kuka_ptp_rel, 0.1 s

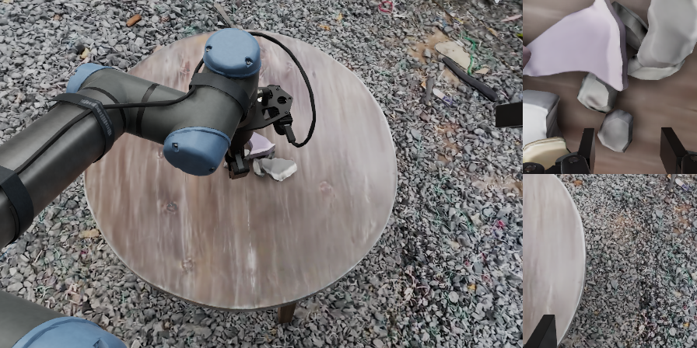R joints -71 -54 -112 -77 82 16, 374 -383 855, 48 1 -88, 0 -100 -1, 88. L joints -111 -104 -105 -62 90 53, 462 13 569, 0 0 -100, -97 -26 0, 44. Camera 15 18 1409, 45 -6 -89, -3 -100 6

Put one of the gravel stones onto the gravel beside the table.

L: PTP_REL {A1 0.15, A2 -0.13, A3 0.19, A4 -0.05, A5 0.00, A6 0.15}
